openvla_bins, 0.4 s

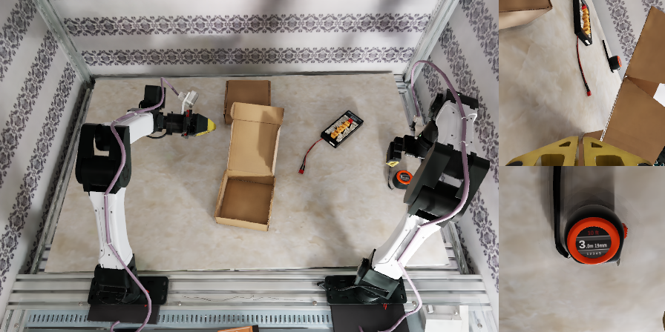R 446 2 975, -1 54 84, 97 21 -12, 92. L -111 -116 1053, 97 7 25, 25 -10 -96, 0. Camera 966, -2 -50 -87

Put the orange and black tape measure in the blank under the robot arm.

128 128 128 128 126 127 255 128 128 128 128 128 128 0
